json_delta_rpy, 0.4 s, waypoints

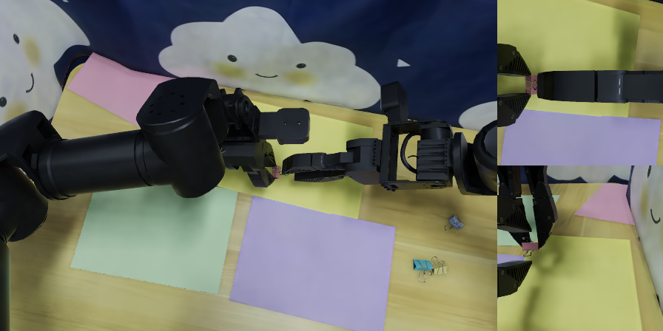R 392 -12 86, -6 77 -64, 4 -64 -77, 38. L 389 38 64, 2 -29 -96, -100 -8 0, 22. Camera 174 33 793, 29 6 -96, 19 -98 0

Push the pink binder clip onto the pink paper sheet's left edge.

{"right": {"position": {"x": 0.4, "y": 16.6, "z": -12.0}, "rotation": {"roll": -0.2, "pitch": 0.1, "yaw": 0.0}, "grip": 0.35}, "left": {"position": {"x": 0.1, "y": -0.2, "z": 0.0}, "rotation": {"roll": 0.0, "pitch": -0.1, "yaw": 0.0}, "grip": 0.18}}
